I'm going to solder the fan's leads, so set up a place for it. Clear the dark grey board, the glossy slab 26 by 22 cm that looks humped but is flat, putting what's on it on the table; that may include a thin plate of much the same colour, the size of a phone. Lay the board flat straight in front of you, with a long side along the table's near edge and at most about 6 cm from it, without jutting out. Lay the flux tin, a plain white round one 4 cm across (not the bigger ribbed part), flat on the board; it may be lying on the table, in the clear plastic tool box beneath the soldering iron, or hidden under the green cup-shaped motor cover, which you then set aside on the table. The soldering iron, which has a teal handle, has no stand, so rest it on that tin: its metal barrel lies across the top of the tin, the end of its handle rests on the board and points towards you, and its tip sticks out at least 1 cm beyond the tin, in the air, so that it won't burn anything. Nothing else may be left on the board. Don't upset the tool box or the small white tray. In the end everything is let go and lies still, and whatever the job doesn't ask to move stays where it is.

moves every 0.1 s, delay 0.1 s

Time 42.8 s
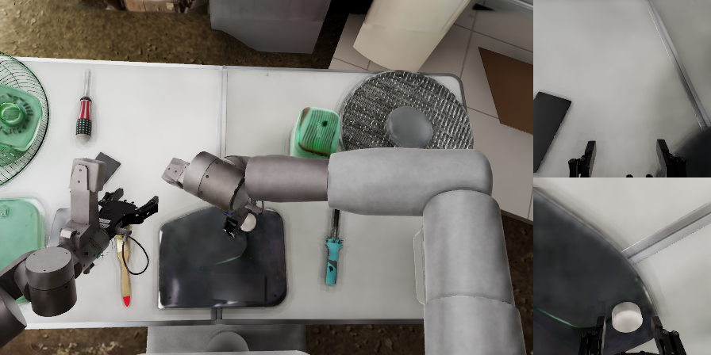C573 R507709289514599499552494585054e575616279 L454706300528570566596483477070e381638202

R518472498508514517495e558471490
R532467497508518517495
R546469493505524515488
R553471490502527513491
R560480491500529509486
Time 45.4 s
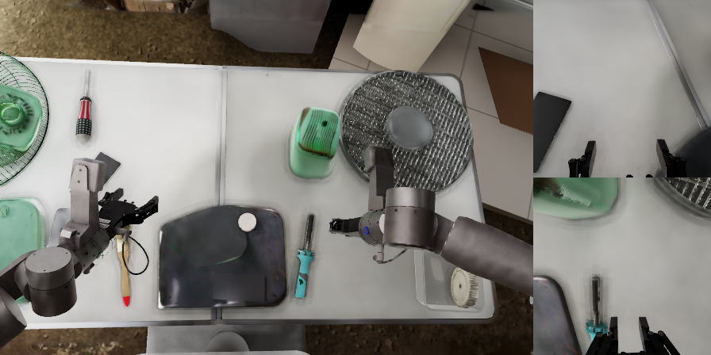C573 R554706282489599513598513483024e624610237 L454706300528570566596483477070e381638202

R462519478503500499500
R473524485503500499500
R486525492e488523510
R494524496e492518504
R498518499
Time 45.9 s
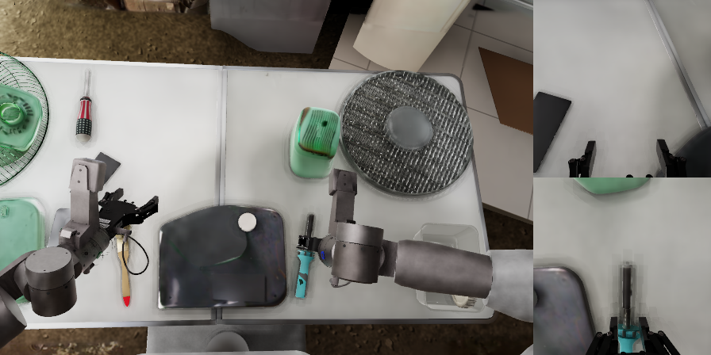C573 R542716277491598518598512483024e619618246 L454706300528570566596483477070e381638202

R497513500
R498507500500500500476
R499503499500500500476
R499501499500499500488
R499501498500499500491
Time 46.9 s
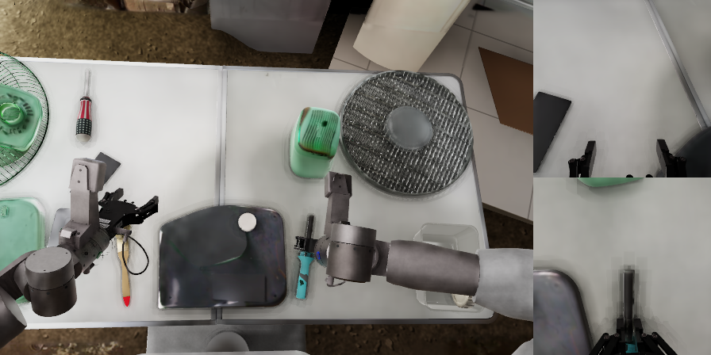C573 R542719277491598517598512483010e617620247 L454706300528570566596483477070e381638202

hold
R500490500
R500480500
R493468502502497501491
R489462503503495502491
R472462505504491503491
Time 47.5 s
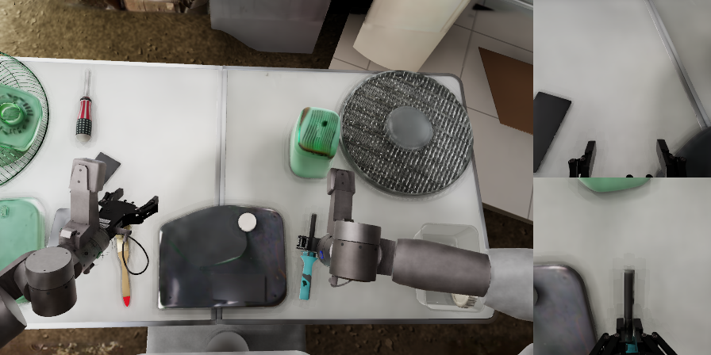C573 R541709277491598517598512486010e617618248 L454706300528570566596483477070e381638202

R458465507505489504491
R445475507505487505491
R443485506505487504491
R450502506505488501491
R457513507505490499491e462521526
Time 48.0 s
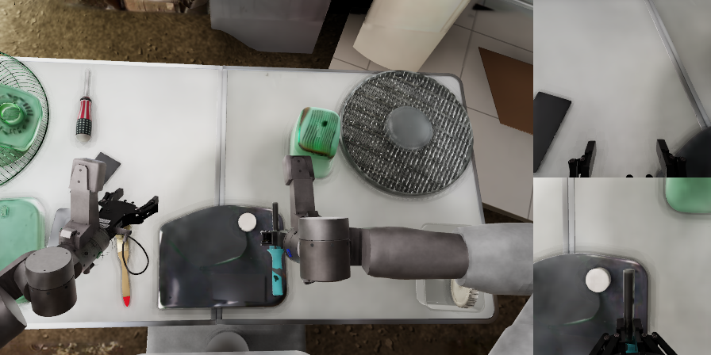C573 R517700281482596523598516508010e608621259 L454706300528570566596483477070e381638202

R472521502503493497491
R483522499502495497491
R494513499501498498491
R498504499e496498504
Re499496503
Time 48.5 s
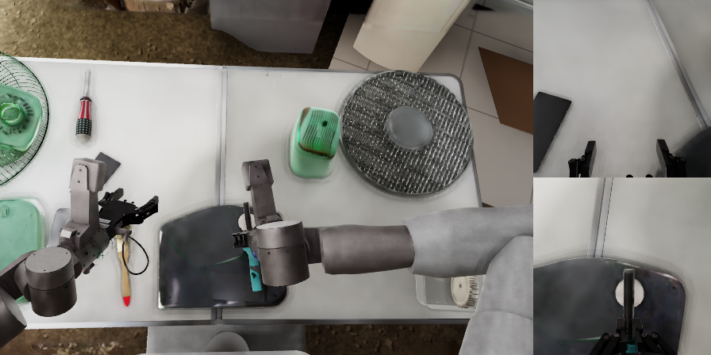C573 R510708281485596524598512515010e597627266 L454706300528570566596483477070e381638202

R499499502
R499499502
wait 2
R497505502500505500491
R496510503500510500491
R497512500500507500491
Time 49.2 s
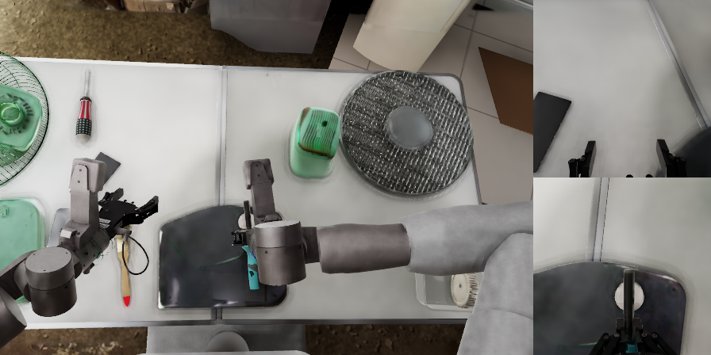C573 R509710282486596526599512508010e596627267 L454706300528570566596483477070e381638202

R499510499500503500491e493498505
R500508499e495493507
R501506501
R501504501500500500514
R502503500500500500514
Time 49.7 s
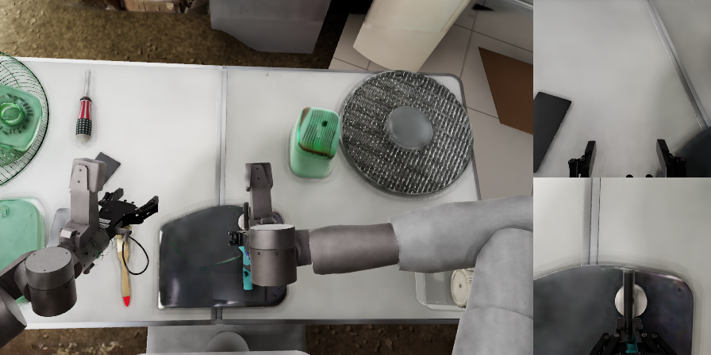C573 R508713282486596526599513506011e593627268 L454706300528570566596483477070e381638202

R502502499500500499511
R501501499
hold
R502501500
R502501499
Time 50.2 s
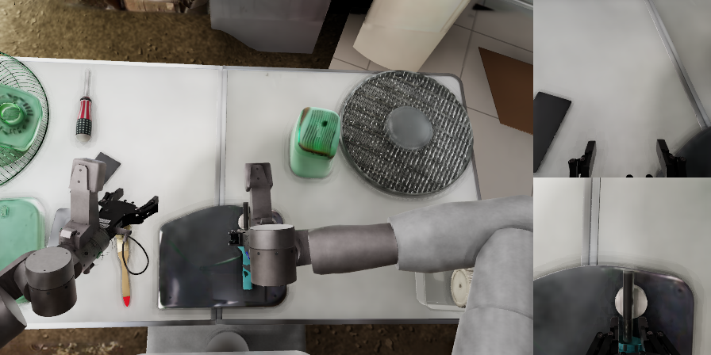C573 R508713282487596526599512506023e593627268 L454706300528570566596483477070e381638202

hold
hold
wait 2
R501489497
R503479494
R506471496502499504500
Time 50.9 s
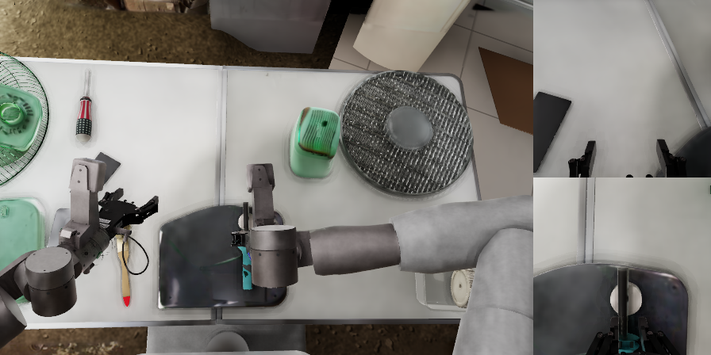C573 R510710281488596526599511505023e596625267 L454706300528570566596483477070e381638202

R512469499503498507500
R523475506506498503500e530475488
R531482512509500498500e525476488
R529490512510500496500
R523494509510500496500
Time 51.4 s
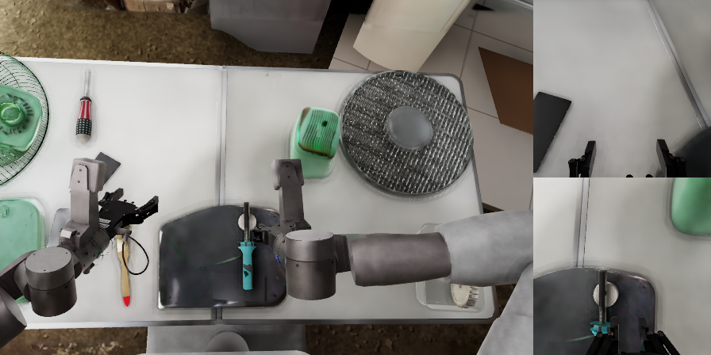C573 R522700285487592538599511508023e606617263 L454706300528570566596483477070e381638202

R512497503505500498500
R502499498
R498499498
R498499498
R498499498
R498499498
R498499499
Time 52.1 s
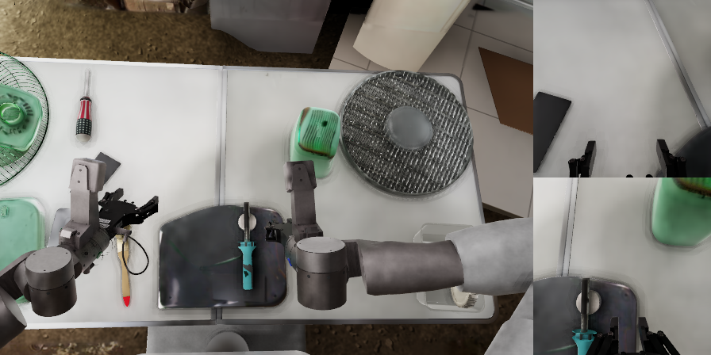C573 R525699286489590542599509508023e608616261 L454706300528570566596483477070e381638202

hold
hold
hold
hold
hold
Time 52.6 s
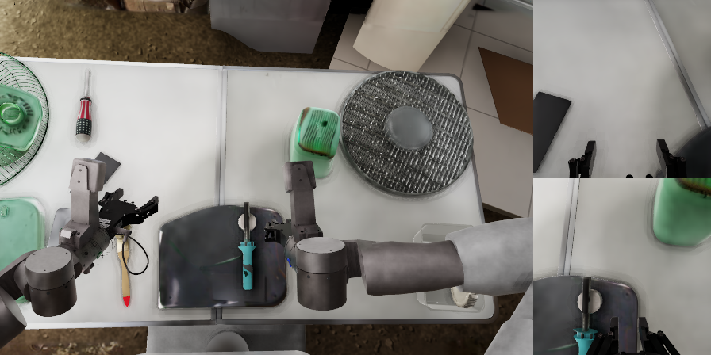C573 R525699285488590542599509508023e608616261 L454706300528570566596483477070e381638202

hold
hold
hold
hold
hold
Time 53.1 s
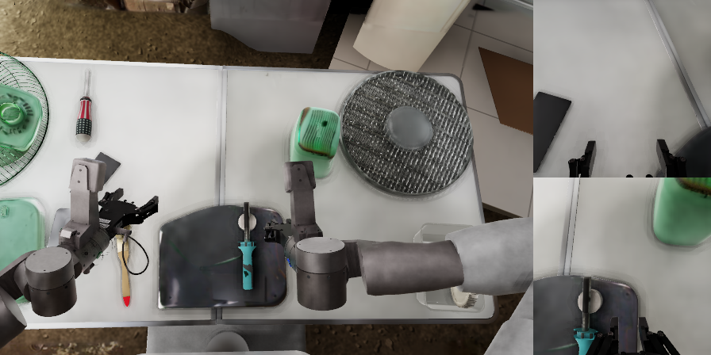C573 R525699285488590542599509508023e608616261 L454706300528570566596483477070e381638202

hold
hold
hold
hold
hold
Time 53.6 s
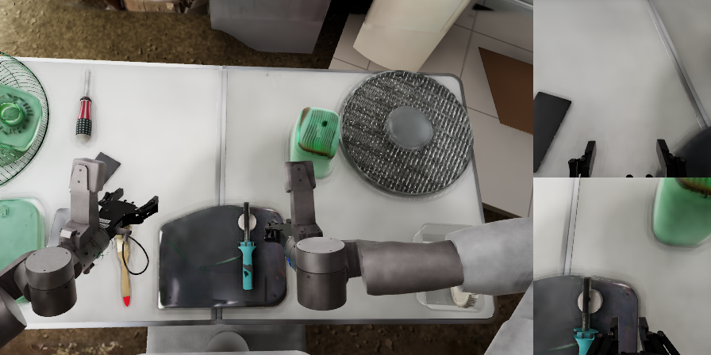C573 R525699285488590542599509508023e608616261 L454706300528570566596483477070e381638202

done
